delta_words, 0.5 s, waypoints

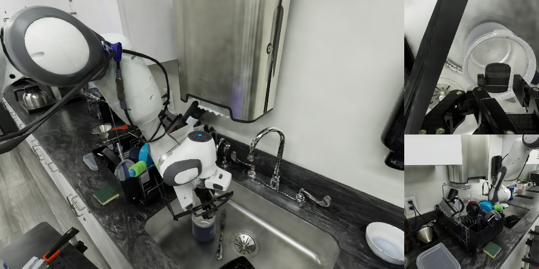R 3 643 527, 5 100 4, -38 -2 93, 39. Camera 618, -1 50 86, 100 3 0

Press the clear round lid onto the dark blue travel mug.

R left 25 up 35 near 31 tipaway 3 cw 3 tipright 2 open 3
